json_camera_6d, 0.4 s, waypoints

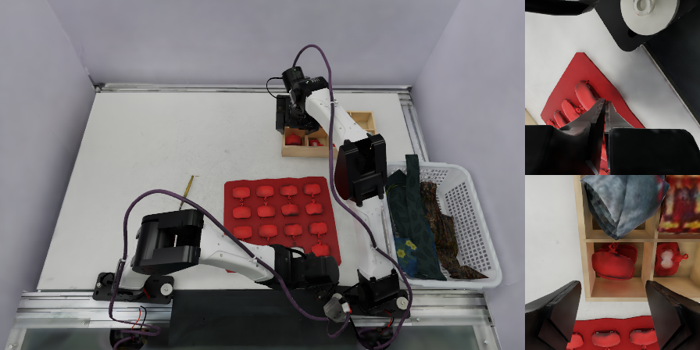R 100 -139 1074, -1 10 100, 100 3 1, 65. L 150 242 922, 57 23 79, -60 77 21, 0. Camera 944, 1 -51 -86
{"right": {"position": [0.100, -0.139, 1.074], "rotation": [0.024, -0.995, 0.097, 1.000, 0.026, 0.011], "gripper": 0.065}, "left": {"position": [0.150, 0.242, 0.922], "rotation": [0.562, 0.589, -0.580, -0.597, 0.775, 0.208], "gripper": 0.000}}

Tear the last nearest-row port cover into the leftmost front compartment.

{"right": {"position": [0.106, -0.148, 1.072], "rotation": [0.017, -0.997, 0.080, 1.000, 0.018, 0.009], "gripper": 0.064}, "left": {"position": [0.140, 0.256, 0.951], "rotation": [0.572, 0.593, -0.567, -0.598, 0.775, 0.207], "gripper": 0.000}}
